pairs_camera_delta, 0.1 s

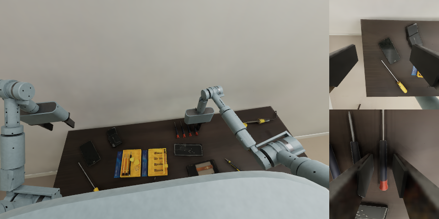R 191 117 985, 0 61 79, 99 -11 9, 30. L -469 73 714, -2 44 90, 99 -12 8, 88. Base. Head -9 52. Camera 863, 0 -62 -79

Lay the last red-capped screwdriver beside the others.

R: position x=-3 y=-13 z=-23 rotation rx=-0.3 ry=-0.3 rz=-0.4 grip=-1 | L: position x=+0 y=+0 z=+0 grip=-1 | base forward=+0 left=+0 turn_left=+0.0
